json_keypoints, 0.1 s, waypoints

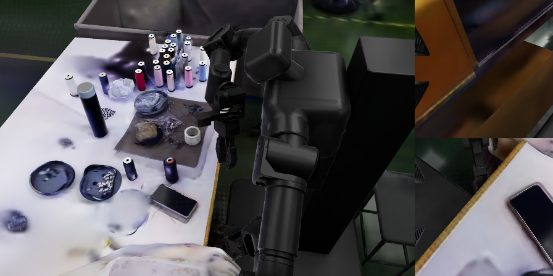R 164 25 329, -7 39 -92, 59 -73 -35, 49. L 189 185 114, 61 -40 -68, -37 61 -70, 30. Camera 114 755 1325, 10 -64 -76, -99 -16 0
{"right": {"points": [172.1, -22.0, 439.2, 143.6, 49.7, 341.0, 183.9, -0.6, 316.8]}, "left": {"points": [115.1, 233.4, 195.1, 179.6, 200.4, 96.2, 198.1, 170.0, 131.0]}}

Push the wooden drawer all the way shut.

{"right": {"points": [171.8, -22.1, 439.1, 142.2, 50.1, 341.4, 183.5, -1.2, 316.3]}, "left": {"points": [140.7, 233.8, 198.3, 206.0, 200.7, 99.9, 224.0, 169.8, 135.0]}}
